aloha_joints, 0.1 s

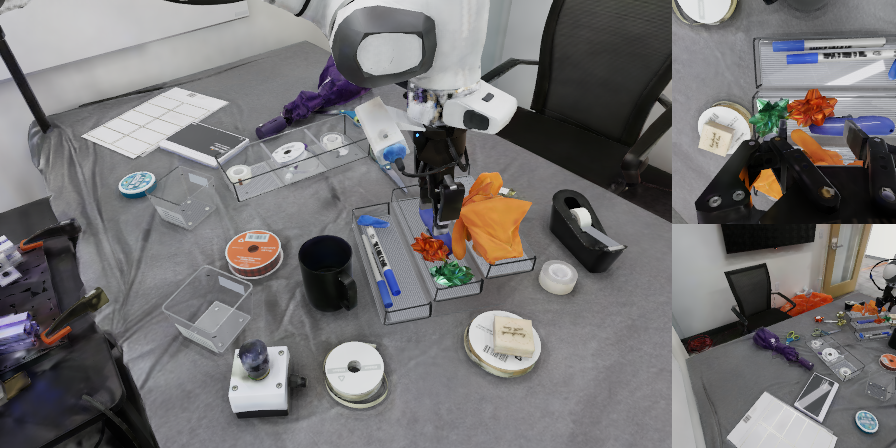R joints -24 54 -7 -65 2 120 -5, 671 -379 140, -2 -5 -100, 44 90 -5, 62. Camera 273 -745 601, 39 64 -66, 82 -57 -6
[-0.427, 0.942, -0.115, -1.139, 0.040, 2.096, -0.083, 0.70]

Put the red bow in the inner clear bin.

[-0.457, 1.012, -0.083, -1.063, 0.070, 2.082, -0.123, 0.71]
